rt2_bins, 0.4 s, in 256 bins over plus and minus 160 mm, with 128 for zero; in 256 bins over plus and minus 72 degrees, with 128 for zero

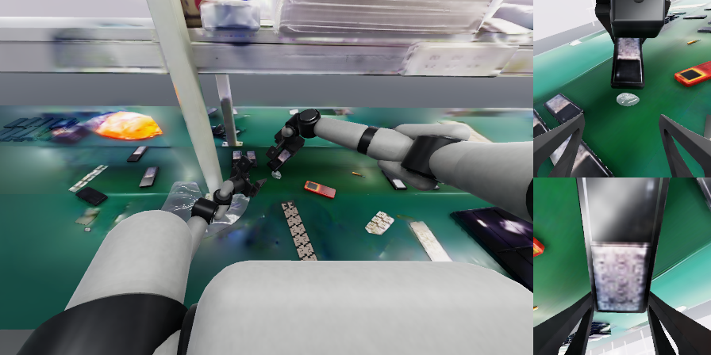R 642 -38 130, 37 -12 -92, 68 71 18, 52. L 530 94 99, 73 -64 -25, -68 -71 -18, 80. Base. Camera 65 59 566, 69 0 -72, 0 -100 1

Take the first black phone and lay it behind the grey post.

0 130 133 128 128 128 128 160 128 128 128 128 128 128 24 128 128 128
